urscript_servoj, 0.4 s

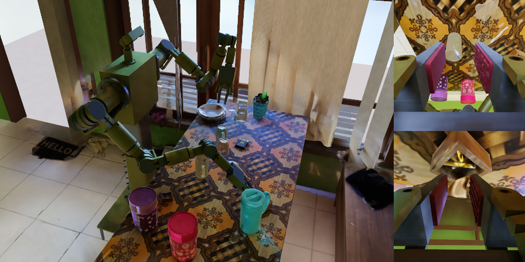R joints -53 98 -128 63 0 -58 25, 751 -189 97, 63 19 -76, -29 96 0, 24. L joints -145 -94 103 -103 -59 134 -152, 452 217 357, -1 -50 -86, 100 -1 0, 31. Camera 909 -1476 1345, -28 78 -56, 94 34 0
servoj([-0.9302, 1.7089, -2.2391, 1.0916, 0.0080, -1.0191, 0.4336]) # right
rq_move(183) # right
servoj([-2.5380, -1.6350, 1.7969, -1.8013, -1.0347, 2.3342, -2.6558]) # left
rq_move(158) # left

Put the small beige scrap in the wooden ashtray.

servoj([-0.8355, 1.7546, -2.2570, 0.8130, 0.0366, -0.8349, 0.4464]) # right
rq_move(193) # right
rq_move(157) # left
